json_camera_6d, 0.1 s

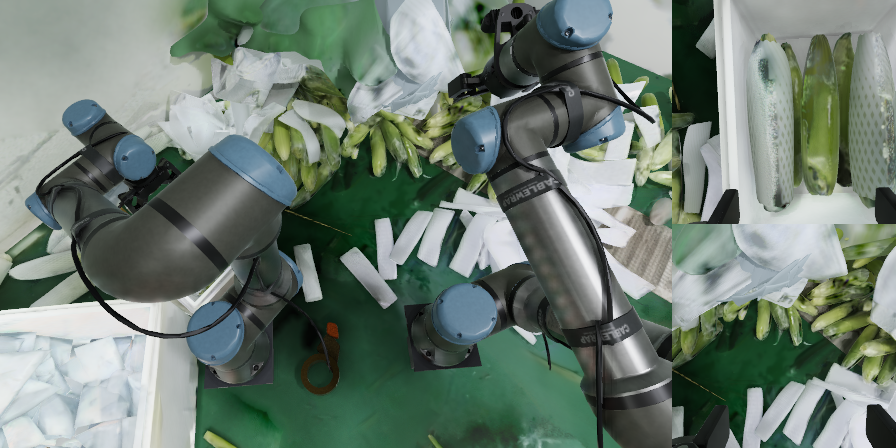R 282 -255 794, -3 -3 100, 100 -9 3, 88. L -436 -54 1028, 16 51 84, -63 71 -31, 87. Camera 1270, -1 -46 -89
{"right": {"position": [0.282, -0.255, 0.794], "rotation": [-0.087, -0.996, -0.032, 0.996, -0.088, 0.031], "gripper": 0.088}, "left": {"position": [-0.436, -0.054, 1.028], "rotation": [0.755, 0.485, -0.441, -0.635, 0.710, -0.306], "gripper": 0.087}}

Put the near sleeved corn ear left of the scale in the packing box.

{"right": {"position": [0.282, -0.255, 0.794], "rotation": [-0.087, -0.996, -0.032, 0.996, -0.088, 0.031], "gripper": 0.088}, "left": {"position": [-0.439, -0.054, 1.028], "rotation": [0.757, 0.481, -0.442, -0.632, 0.711, -0.309], "gripper": 0.088}}
